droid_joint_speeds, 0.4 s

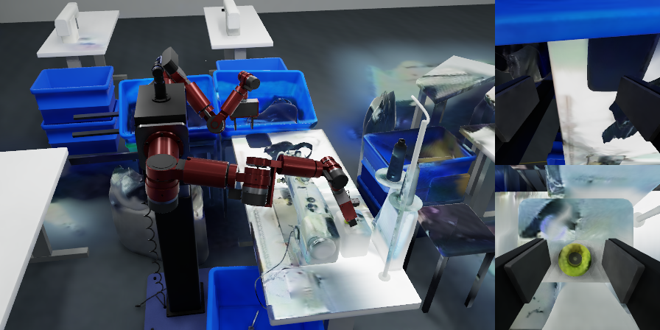R joints -5 76 146 21 -61 49 5, 666 -387 147, 41 0 -91, 0 -100 0, 52. L joints -128 -117 79 -107 41 137 -67, 373 429 104, -1 -2 -100, 100 2 -1, 78. Camera 116 -1555 1228, 11 82 -56, 99 -14 0

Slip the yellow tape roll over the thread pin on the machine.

[-0.01, 0.02, 0.01, -0.04, 0.01, 0.02, -0.01, 0.71, 0.00, 0.00, 0.00, 0.00, 0.00, 0.00, 0.00, 0.00]
